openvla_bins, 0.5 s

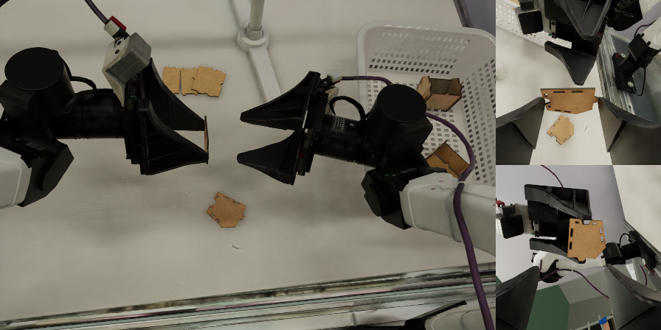R 2 -39 589, -96 -24 12, -7 66 74, 74. L -67 -38 591, 99 -3 15, 12 67 -73, 60. Camera 719, 9 -37 -93

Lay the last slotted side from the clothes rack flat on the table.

128 128 126 129 127 127 219 130 129 128 129 129 130 145
